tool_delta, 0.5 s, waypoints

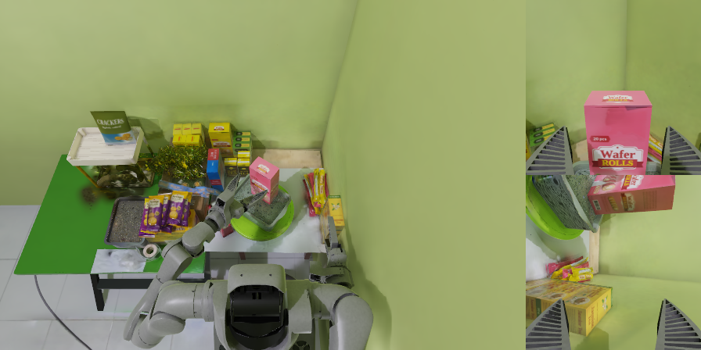R 225 1113 420, 0 34 94, -2 -94 34, 119. L -65 1054 592, 55 25 80, 82 0 -57, 119. Camera 1422, -2 86 51, 100 2 0

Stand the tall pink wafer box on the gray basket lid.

L499502493500499500501
